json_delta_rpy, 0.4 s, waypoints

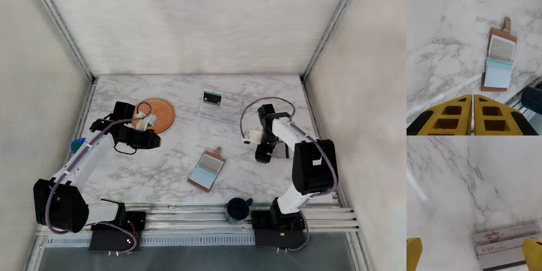R 283 -283 51, 6 -9 -99, 94 -33 9, 84. L 253 152 163, 19 -61 -77, -26 -79 56, 0. Camera -173 -10 954, 51 -1 -86, -1 -100 1

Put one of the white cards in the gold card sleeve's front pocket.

{"right": {"position": {"x": 21.6, "y": -107.7, "z": -20.5}, "rotation": {"roll": 4.5, "pitch": 2.9, "yaw": 11.6}, "grip": 0.96}, "left": {"position": {"x": 0.1, "y": 0.0, "z": 0.0}, "rotation": {"roll": -0.1, "pitch": -0.1, "yaw": -0.1}}}
